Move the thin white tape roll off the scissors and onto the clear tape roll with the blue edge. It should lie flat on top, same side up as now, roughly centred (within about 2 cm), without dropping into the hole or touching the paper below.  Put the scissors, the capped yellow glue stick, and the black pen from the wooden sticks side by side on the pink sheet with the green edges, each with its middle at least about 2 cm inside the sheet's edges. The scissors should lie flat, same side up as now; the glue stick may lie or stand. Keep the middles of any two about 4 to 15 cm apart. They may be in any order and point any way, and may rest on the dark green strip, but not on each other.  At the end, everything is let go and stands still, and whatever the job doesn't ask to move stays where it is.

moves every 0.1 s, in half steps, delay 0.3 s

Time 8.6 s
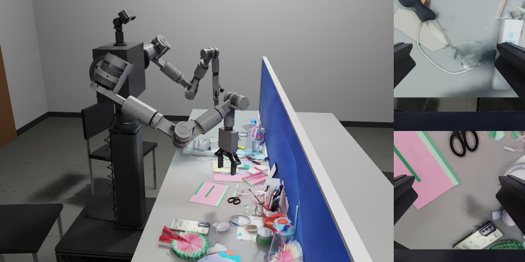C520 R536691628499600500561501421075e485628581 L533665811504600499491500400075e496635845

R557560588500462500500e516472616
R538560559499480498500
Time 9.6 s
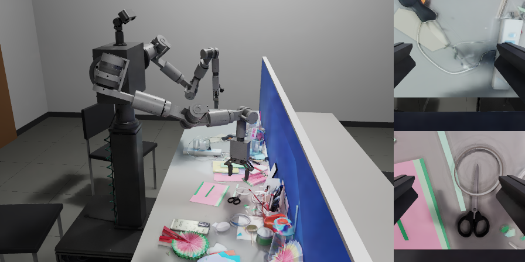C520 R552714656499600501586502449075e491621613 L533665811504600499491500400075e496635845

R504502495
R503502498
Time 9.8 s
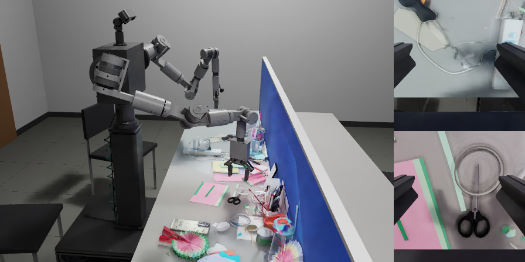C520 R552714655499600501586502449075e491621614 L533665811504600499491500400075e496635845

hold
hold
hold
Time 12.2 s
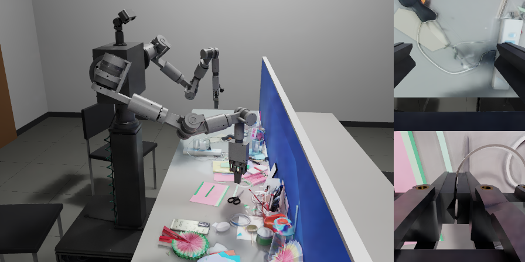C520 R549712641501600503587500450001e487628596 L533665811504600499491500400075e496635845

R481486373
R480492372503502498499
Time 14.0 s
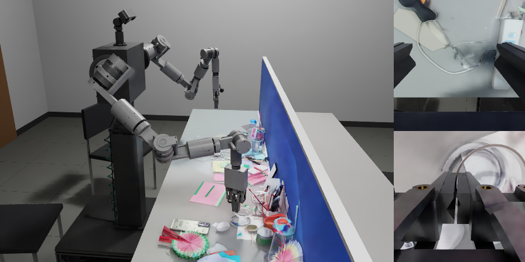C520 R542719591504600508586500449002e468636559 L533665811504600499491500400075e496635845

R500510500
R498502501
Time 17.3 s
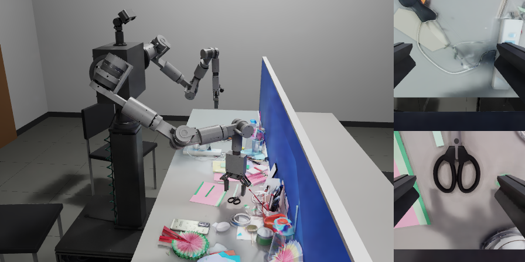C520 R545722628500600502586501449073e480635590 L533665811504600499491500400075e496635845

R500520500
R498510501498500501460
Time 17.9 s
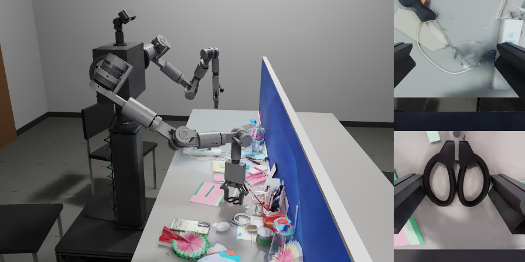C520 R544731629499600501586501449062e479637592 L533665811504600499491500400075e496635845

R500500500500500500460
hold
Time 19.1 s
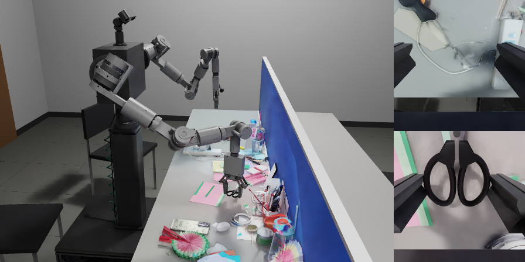C520 R541720629499600501589501455061e479637588 L533665811504600499491500400075e496635845

R423486501500436500490
R432492499500436500490
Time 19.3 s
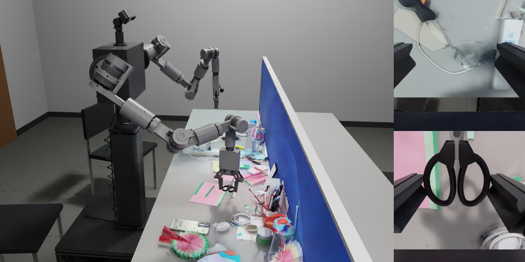C520 R535715629500600501597500474061e477638584 L533665811504600499491500400075e496635845

R440494500500436500490
R450512500500462500490
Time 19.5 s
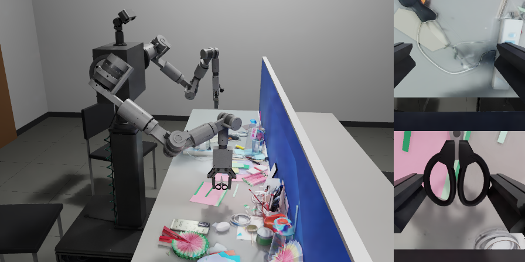C520 R527713630500600501600500499061e474639579 L533665811504600499491500400075e496635845

R456528501500486500490
R474534499
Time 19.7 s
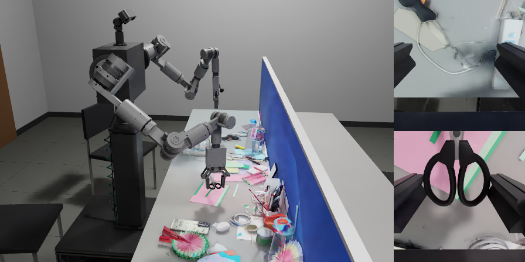C520 R520712630500600501597500525061e472640575 L533665811504600499491500400075e496635845

R494536499
R500522500
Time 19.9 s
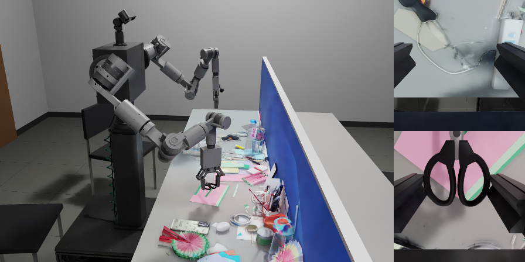C520 R514714630500600501593500536061e469641572 L533665811504600499491500400075e496635845

R500506500
hold
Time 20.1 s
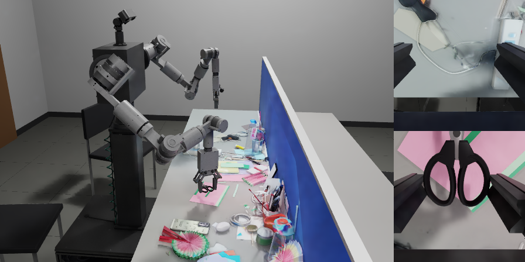C520 R513717630500600501593500537061e467643572 L533665811504600499491500400075e496635845

hold
R498518501500502500490
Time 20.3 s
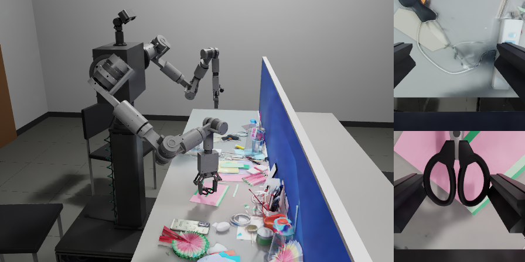C520 R513719630500600501593500537061e467643572 L533665811504600499491500400075e496635845

R497536500500504500490
R497540500
R498540501
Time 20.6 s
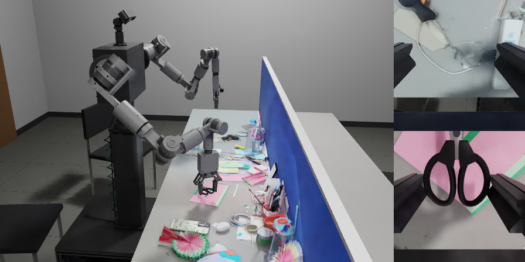C520 R513720630500600501593500536061e466644572 L533665811504600499491500400075e496635845

R498532501
R497522500
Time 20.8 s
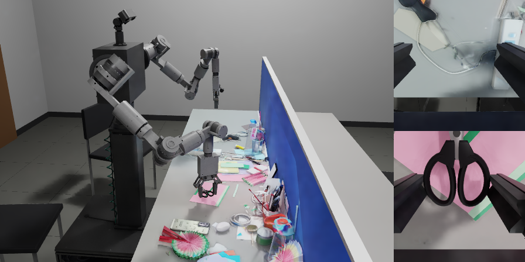C520 R513724630500600501594500535061e465645572 L533665811504600499491500400075e496635845

R500510500500500500515
R500502500500500500515
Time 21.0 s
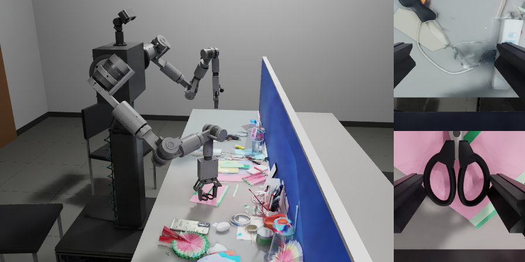C520 R512728630500600501594500535061e464645572 L533665811504600499491500400075e496635845

R500500500500500500514
R500500500500500500506
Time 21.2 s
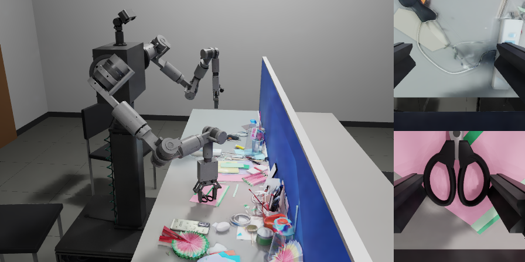C520 R512730630500600501594500535061e463646573 L533665811504600499491500400075e496635845

hold
hold
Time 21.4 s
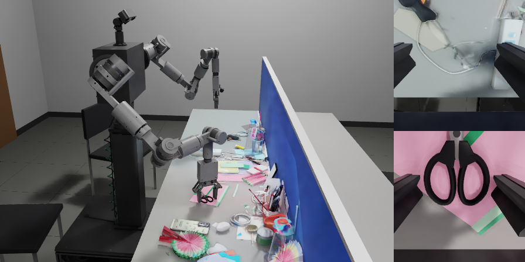C520 R512730630500600501594500535071e463646573 L533665811504600499491500400075e496635845

hold
hold
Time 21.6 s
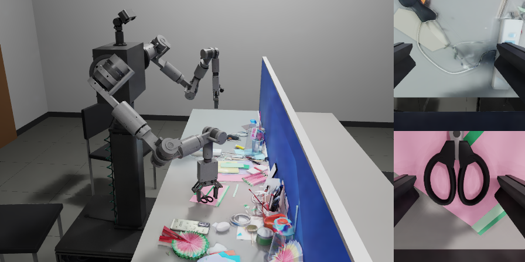C520 R512730630500600501594500535074e463646573 L533665811504600499491500400075e496635845

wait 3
R500478500 L514514492498508497500
R500456500 L526526485498514494500
R515424486 L547548476496524491494
R527398472 L567566466493536488494e475498539
R553410447 L573574464493540485491e474500535
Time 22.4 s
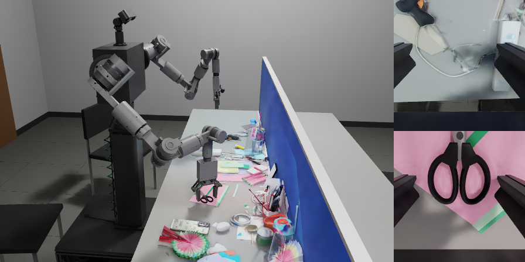C520 R512727630500600501593500536074e464645572 L535667810506600498486499401075e495635846

R573428427 L578578463492542483500
R580438417 L580580459491544482493
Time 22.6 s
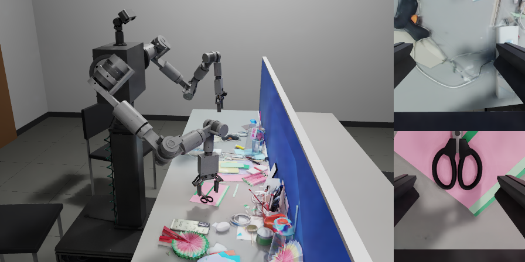C520 R513718628500600501593500536074e467643571 L542672806509599495474497403072e493635848

R583446414 L578582461491546482495
R581450418 L571580464491542484494
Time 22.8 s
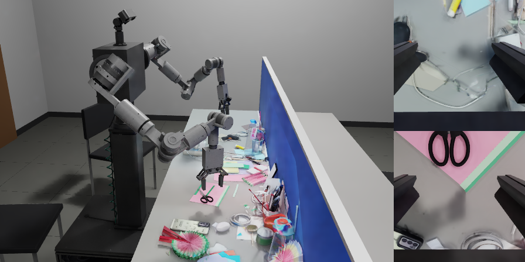C520 R520709622500600501593500536074e471638567 L550681802514598490458497409067e490635852

R576452422 L565578466491538484500
R555464443 L543570477494520492500
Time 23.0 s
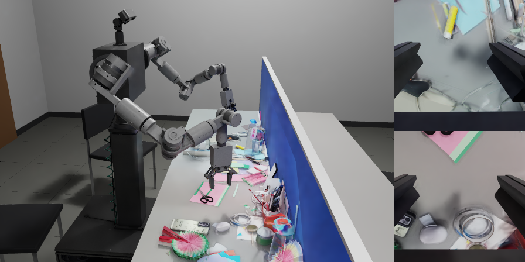C520 R529703613500600501593500536074e475633564 L559689797519597484442498419062e488636853

R536476465 L523562487
R518490484 L511546492
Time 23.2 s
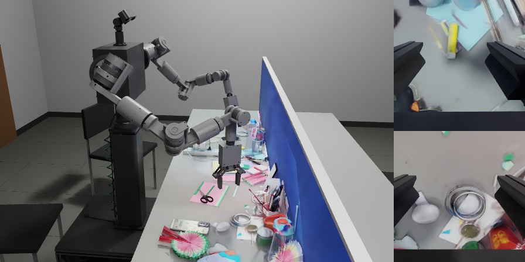C520 R537698604500600501593500536074e478627561 L567698794522595477429500429059e487637853

R505496496e501506512 L502536496
Re498508511 L500520500
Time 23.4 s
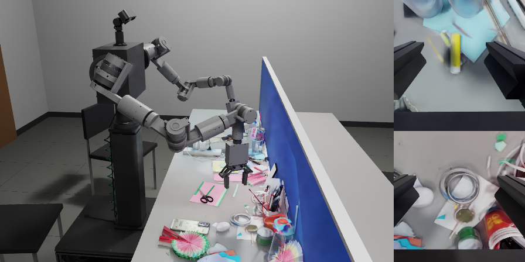C520 R542694598500600501593500535074e481624559 L570706792522594474426499433059e487638851

L498506501
hold
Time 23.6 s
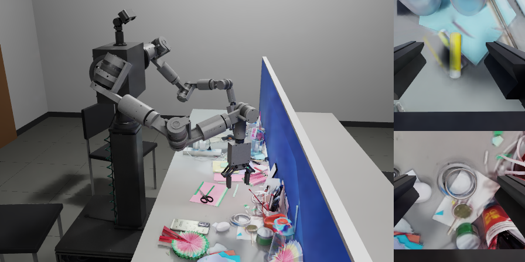C520 R544693597500600501594499535074e481623560 L571710791522594474426499433059e486639850

hold
hold
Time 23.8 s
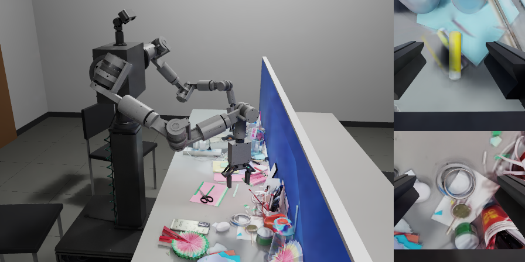C520 R544693597501600501594499535074e481624560 L571712791522594474426499433059e486639849

hold
L502514499500500500479
L503530498500500500479
L503546498500500500488
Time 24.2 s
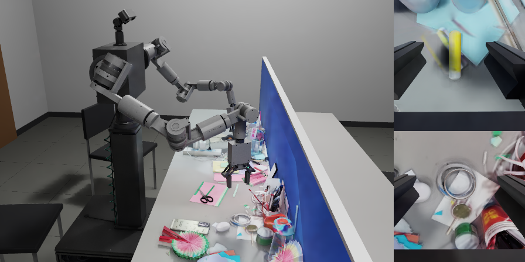C520 R544693597500600501594499535074e481624560 L571712791522594474426499433059e486640849

L504556499
L502548499
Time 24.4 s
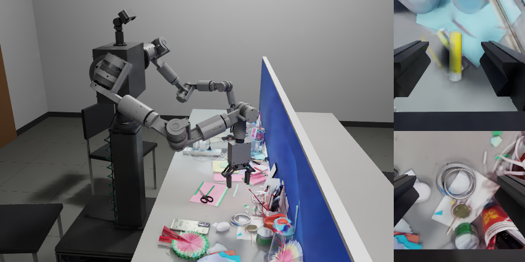C520 R544693597500600501594499535074e481624560 L572714791522594474426499433042e486640849

L500534497
L500524500
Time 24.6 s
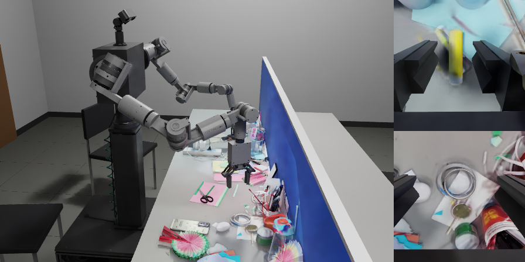C520 R544693597500600501594499535074e481624560 L572719791523594474426499433036e485641848

L500520500
L500510500500502500463
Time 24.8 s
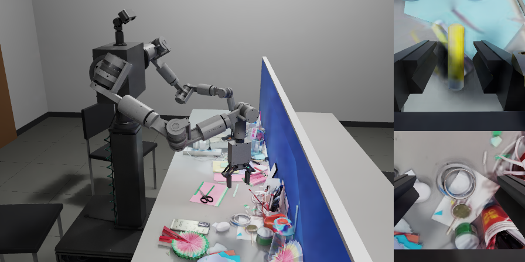C520 R544693597501600501594499535074e481624560 L572724791522594474426499433036e484642846

L499502498500502500463
L500500500500500500476
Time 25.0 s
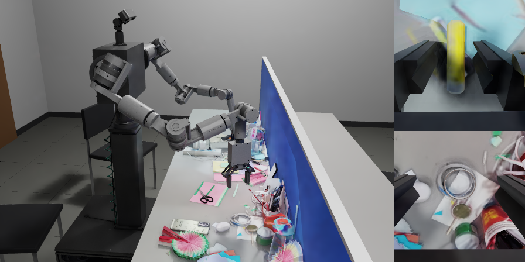C520 R544693597501600501594499535074e481624560 L572726791522594474426499433036e484642846

L500500500500500500483
L500500500500500500483
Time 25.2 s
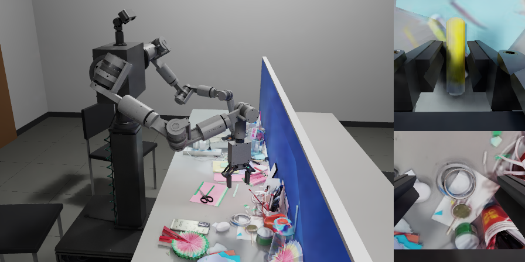C520 R544693597500600501594499535074e481624560 L572727791522594474425499434021e484643845

L500500500500500500483
hold
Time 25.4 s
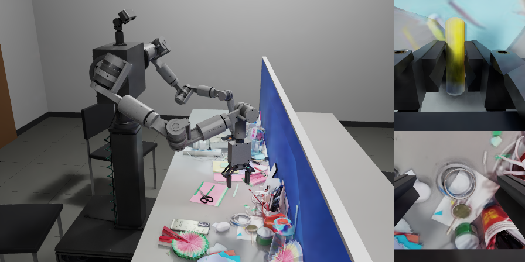C520 R544693597500600501594499535074e481624560 L572727791522594474425499434018e484643846

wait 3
L500478500
L500458500
L491432484
L485410467
L472430431502506499490
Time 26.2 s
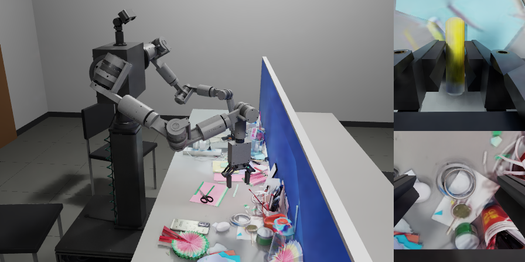C520 R544693597500600501594499535074e481624560 L572725790522594474425500434018e484642846

L456460403502510499490
L449480390500510500490
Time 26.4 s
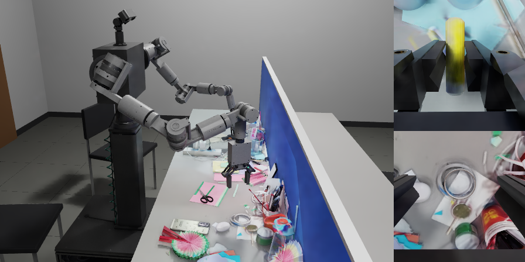C520 R544693597500600501594499535074e481624560 L571716788522594474425499434018e485641847

L448492389500510500490
L448496386500510500490
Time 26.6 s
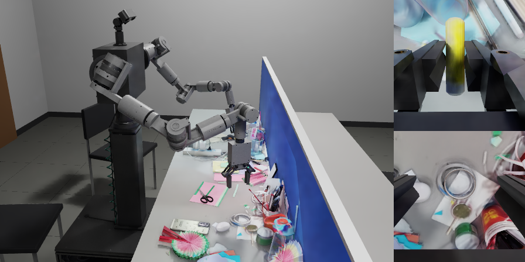C520 R544693597500600501594499535074e481624560 L567710780522594474424500435018e487641844

L450494388500510500490
L450494388500510500490
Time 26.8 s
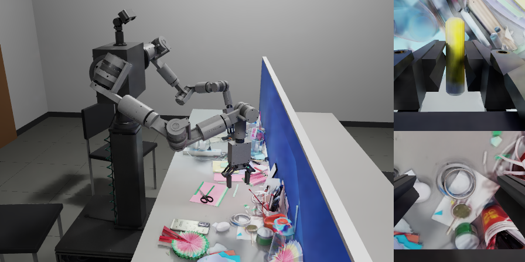C520 R544693597500600501594499535074e481624560 L562708768521594473422500438018e487643839

L448496386500510500490
L448494386500510500490
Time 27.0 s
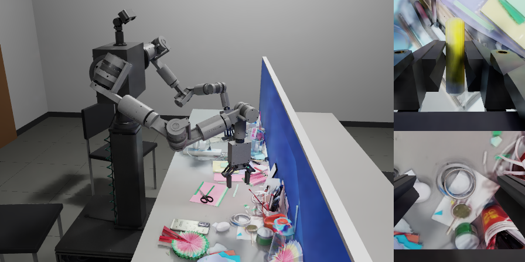C520 R544693597500600501594499535074e481624560 L556708756520594472419500441018e487645832

L448494386500510500490
L448494386499510498490
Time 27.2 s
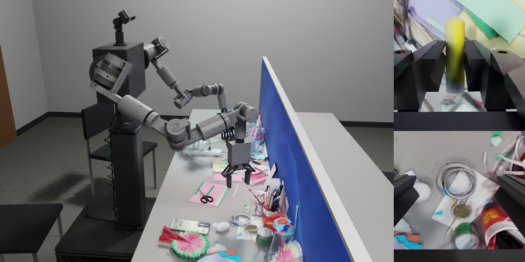C520 R544693597500600501594499535074e481624560 L550707743519594472417500444018e488646824

L448494386499510498490
L448494386500510500490
